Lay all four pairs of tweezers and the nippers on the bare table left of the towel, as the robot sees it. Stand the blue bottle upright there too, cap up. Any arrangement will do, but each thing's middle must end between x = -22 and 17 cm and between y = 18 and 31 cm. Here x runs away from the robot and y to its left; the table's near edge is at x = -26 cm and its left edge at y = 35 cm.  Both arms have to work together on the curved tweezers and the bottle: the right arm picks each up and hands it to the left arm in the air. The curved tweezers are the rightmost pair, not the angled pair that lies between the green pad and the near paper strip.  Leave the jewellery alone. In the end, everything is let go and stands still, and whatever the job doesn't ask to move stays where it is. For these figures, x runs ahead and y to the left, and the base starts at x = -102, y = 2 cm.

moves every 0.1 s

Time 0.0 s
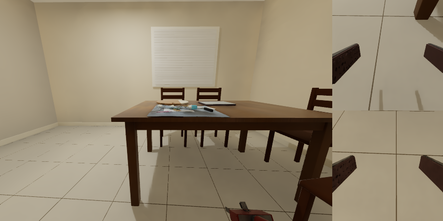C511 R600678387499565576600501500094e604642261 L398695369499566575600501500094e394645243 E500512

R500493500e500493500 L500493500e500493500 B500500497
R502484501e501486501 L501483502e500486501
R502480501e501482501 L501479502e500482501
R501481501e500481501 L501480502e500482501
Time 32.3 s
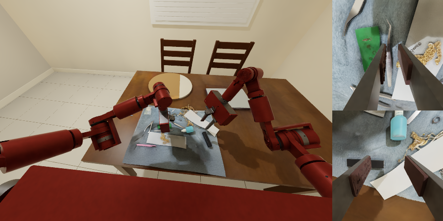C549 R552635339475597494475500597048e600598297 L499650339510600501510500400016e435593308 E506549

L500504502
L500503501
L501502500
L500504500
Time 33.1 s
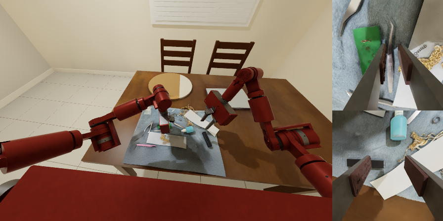C549 R552635339475597494475500597048e600598297 L500653339510599501510500401016e435594307 E506549

L500504500
L500504500
L500504500
L500500500
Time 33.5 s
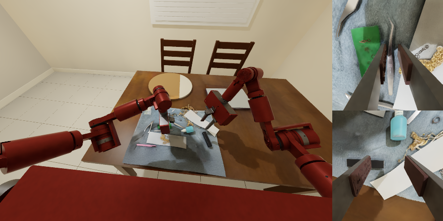C549 R552635339475597494475500597048e600598297 L500654339510599501510500401016e435594307 E506549

L500500500
L500500500
L500498500
L499498500
hold
L500500499500500500484
L500500499500500500484
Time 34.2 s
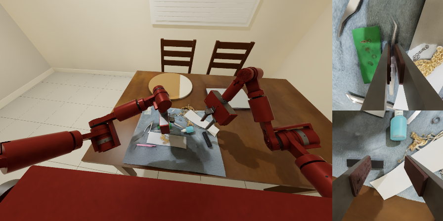C549 R552635339475597494475500597048e600598297 L500654339511599501510500401006e435594307 E506549

L500500500500500500494
L500499500500500500495
L500499500500500500495
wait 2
L499488500
L498477500
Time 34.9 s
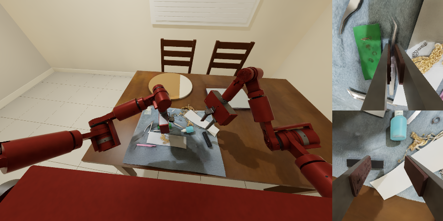C549 R552635339475597494475500597048e600598297 L499651339510600501510500401006e433594308 E506549

L479473508500501500495
L459474515500503500495
L445485521500504500495
L441496522500504500495
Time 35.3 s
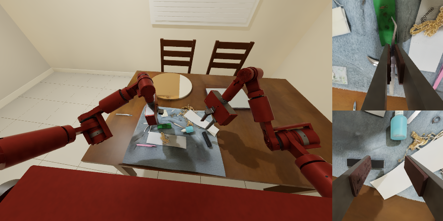C548 R554634342475597495479500598048e600597299 L483642352511599500501500400006e422592320 E506549

L438501522500503501495
L440501521500504500495
L439500521500504500495
L439500521500503500495
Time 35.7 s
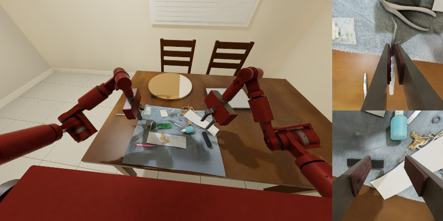C548 R554634342475597495479500598048e600597299 L457642361510599499495500400006e402592322 E506549

L441500521500504500495
L441500521500504500495
L452509517
L463518513500501500495
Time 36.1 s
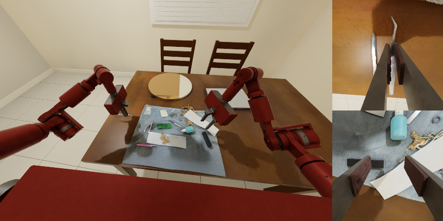C548 R554634342475597495479500598048e600597299 L435645369510599499490500401006e388591321 E506549

L480524507
L492526503
L498519500
L499512499
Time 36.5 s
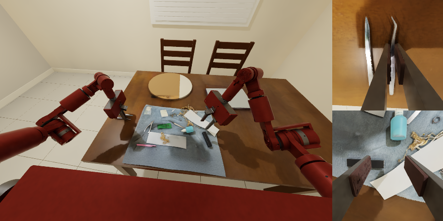C548 R554634342475597495479500598048e600597299 L432654369511599498489499401006e385594319 E506549

L500505500
hold
hold
hold
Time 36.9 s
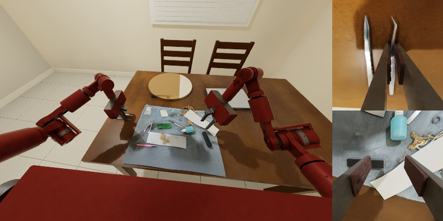C548 R554634342475597495479500598048e600597299 L432655369511599498489499401006e385595319 E506549

L501500500500501500514
L501500500500501500514
L500500500500500500506
hold
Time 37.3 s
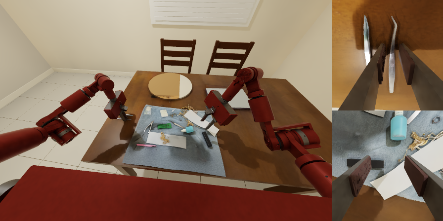C548 R554634342475597495479500598048e600597299 L432655369510599498489499401019e385595319 E506549

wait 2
L500489500
L500478500
L511471487500500501500
L522469472500500502500
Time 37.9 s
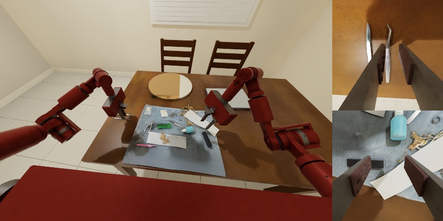C549 R552635339475597494475500597048e600598297 L432646358509600499494499400019e385594310 E506549

L530482462501502502500
L534495456501502503500
L534501454500501503500
L535501455500501503500
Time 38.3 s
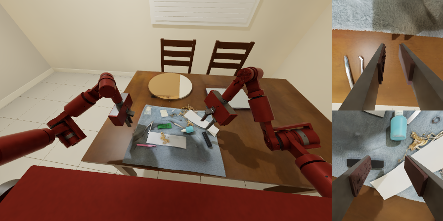C549 R552635339475597494475500597048e600598297 L447643339505600499492500400019e394599309 E506549

L535500454500502503500
L535500455500502503500
L532501458e541518487
L531502460500502502500e542519484
